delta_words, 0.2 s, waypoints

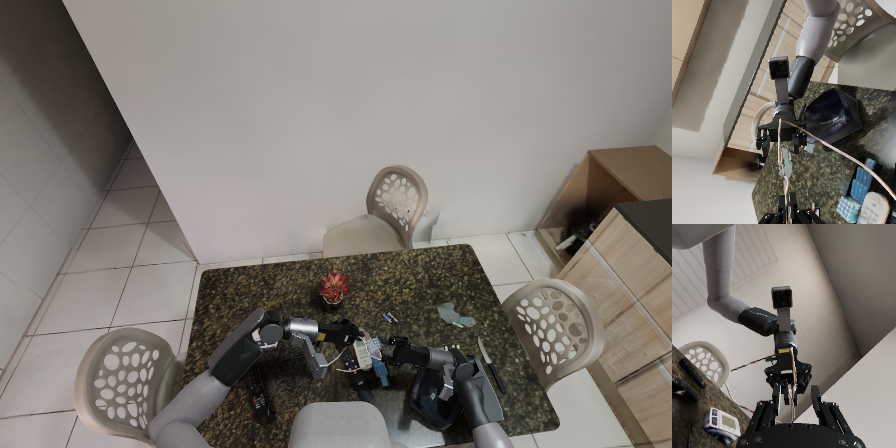R 127 929 389, -92 -39 3, 34 -76 55, 35. L 66 935 428, 92 39 8, -31 83 -47, 4. Camera 1224, 0 73 68, 100 0 0

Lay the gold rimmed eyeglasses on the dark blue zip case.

R left 10 up 5 away 1 cw 1 close 1 L right 0 tipaway 0 close 4
